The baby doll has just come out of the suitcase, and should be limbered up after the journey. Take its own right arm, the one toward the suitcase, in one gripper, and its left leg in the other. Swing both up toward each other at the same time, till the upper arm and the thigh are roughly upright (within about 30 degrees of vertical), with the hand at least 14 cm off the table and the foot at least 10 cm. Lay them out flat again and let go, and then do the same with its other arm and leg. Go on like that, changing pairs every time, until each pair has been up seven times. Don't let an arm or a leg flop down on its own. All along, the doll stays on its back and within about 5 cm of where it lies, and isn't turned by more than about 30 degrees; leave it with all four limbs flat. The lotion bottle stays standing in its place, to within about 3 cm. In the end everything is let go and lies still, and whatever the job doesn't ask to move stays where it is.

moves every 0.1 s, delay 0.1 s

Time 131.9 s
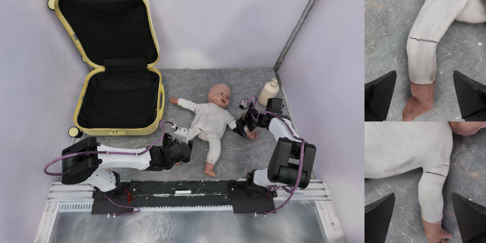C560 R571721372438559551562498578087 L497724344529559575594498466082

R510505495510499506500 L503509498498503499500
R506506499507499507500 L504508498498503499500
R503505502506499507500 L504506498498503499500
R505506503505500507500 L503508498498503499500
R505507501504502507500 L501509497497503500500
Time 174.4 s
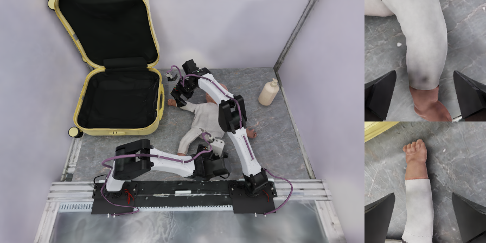C560 R497729415443581513539512591087 L535730333532562571592495462083

R496506497 L498503499503500501500
R496502497500502499500 L497503499503500502500
R497504495499502498500 L497503499503500502500
R498502493498502498500 L497502499503500502500
R497499495 L498502499503500502500
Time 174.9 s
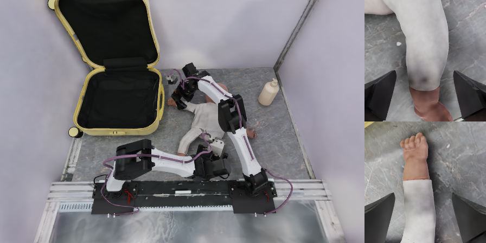C560 R497732414444582512539513591087 L534732333532563571592496462083

R497499495 L498501499503500501500
R496498496 L498501499503500501500
R496498496 L498500499503500501500
R496498496 L498499499503500501500
R496498496
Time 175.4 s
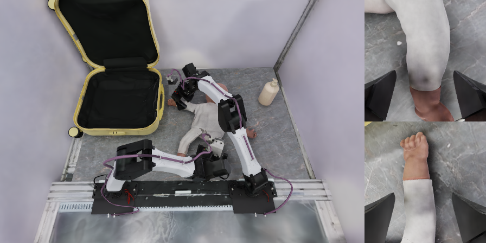C560 R497732414444582512539513591087 L534732332532562572592496462083

R497498496
R498498497
R501498499
R502498500
R502497500
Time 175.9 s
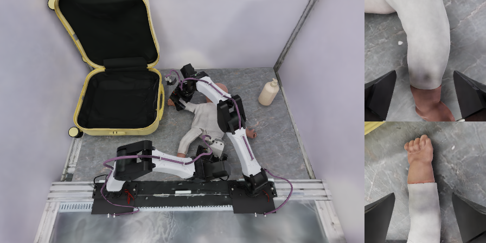C560 R496732413445583512541513590087 L534732332532561573592498462083

R502497500
R502497500
R502497500
R501497500
R500497500
R500497500
R500497500
